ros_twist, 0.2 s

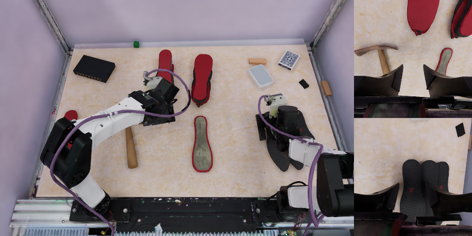R 304 -319 30, 74 -6 -67, 10 -97 20, 80. L 307 111 102, 52 4 -85, 14 -99 4, 61. Camera -165 15 956, 49 3 -87, 1 -100 -3

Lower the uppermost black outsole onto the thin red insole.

right_twist: {linear: {x: 0.004, y: -0.002, z: 0.002}, angular: {x: 0.00, y: -0.02, z: -0.01}}
right_gripper: {position: 0.080}
left_twist: {linear: {x: 0.018, y: 0.128, z: 0.006}, angular: {x: -0.01, y: 0.22, z: 0.09}}
left_gripper: {position: 0.060}
